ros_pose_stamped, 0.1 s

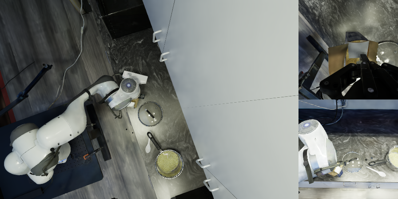R 619 143 143, -1 -5 -100, 81 -59 2, 0. Camera 662 19 1404, 2 6 -100, 93 -36 0
pose: {position: {x: 0.6186, y: 0.1433, z: 0.1431}, orientation: {x: 0.892, y: 0.452, z: -0.015, w: 0.021}}
gripper: {position: 0.0002}

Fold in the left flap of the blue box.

pose: {position: {x: 0.6111, y: 0.1493, z: 0.1605}, orientation: {x: 0.880, y: 0.475, z: -0.001, w: -0.001}}
gripper: {position: 0.0000}
